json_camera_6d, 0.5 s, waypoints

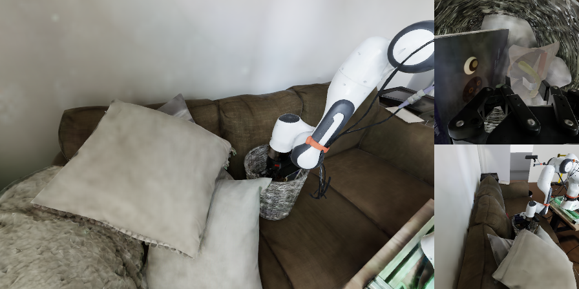R 233 172 992, -7 78 62, -83 30 -47, 47. Camera 1009, 6 -82 -58
{"arm": {"position": [0.233, 0.172, 0.992], "rotation": [0.553, 0.549, -0.627, -0.830, 0.296, -0.473], "gripper": 0.047}}

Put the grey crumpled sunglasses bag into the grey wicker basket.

{"arm": {"position": [0.240, 0.176, 0.994], "rotation": [0.545, 0.554, -0.629, -0.837, 0.313, -0.449], "gripper": 0.007}}
